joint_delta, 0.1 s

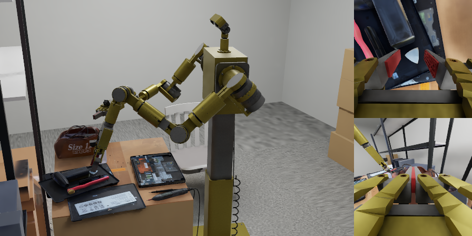R joints -53 82 -153 69 -21 7 -120, 674 39 156, 54 84 -6, 84 -54 -8, 0. L joints -137 -88 115 -79 -10 102 -28, 668 396 49, 37 4 -93, 8 -100 -1, 50. Torso joints 391. Base. Head 0 43. Camera 501 2006 852, -12 -93 -34, -99 13 0

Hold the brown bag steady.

R506579518410495519465500 L480500498479493535505503 B500500501 E500500
